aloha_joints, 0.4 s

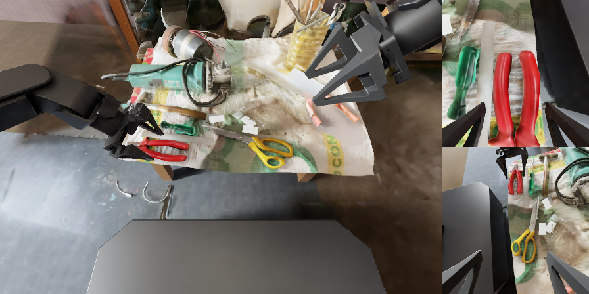R joints -65 55 62 -112 -98 25 67, 458 -122 214, -5 69 -72, 97 -14 -21, 77. L joints 56 -56 -75 93 45 -59 -22, 459 191 25, -9 -63 -78, -99 16 -2, 69. Torso joints 340. Base. Camera 219 26 431, 50 1 -87, 0 -100 -1
[0.975, -0.980, -1.316, 1.631, 0.783, -1.031, -0.392, 0.69, -1.134, 0.953, 1.084, -1.961, -1.717, 0.429, 1.163, 0.77, 0.340, 0.000, 0.000, 0.000]

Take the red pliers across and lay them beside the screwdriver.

[1.060, -1.053, -1.307, 1.633, 0.887, -1.106, -0.437, 0.70, -1.134, 0.953, 1.084, -1.961, -1.717, 0.429, 1.163, 0.78, 0.340, 0.000, 0.000, 0.000]
